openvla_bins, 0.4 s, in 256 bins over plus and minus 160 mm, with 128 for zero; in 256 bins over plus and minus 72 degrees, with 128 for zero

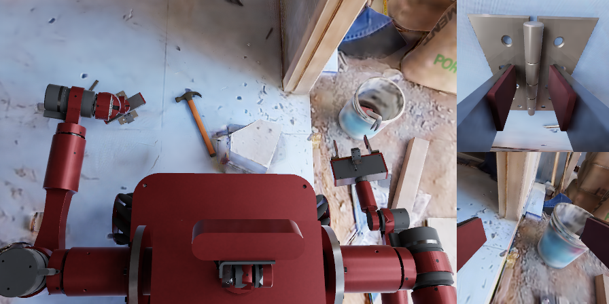R 401 -32 1297, -4 -80 60, 97 -17 -16, 92. L -406 -161 1535, -24 -4 97, -84 51 -18, 29. Camera 1479, 6 -26 -96

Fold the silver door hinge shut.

128 128 128 128 128 128 254 128 127 127 128 128 128 0
